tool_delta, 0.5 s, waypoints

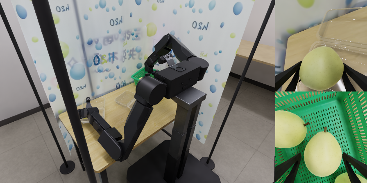R 146 812 1358, 26 91 -32, -78 0 -63, 93. L -373 811 899, -49 63 60, 86 26 44, 83. Camera 864, 0 56 83, 100 0 0

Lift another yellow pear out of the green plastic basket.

R503500512500502500479 L492502501500498501515
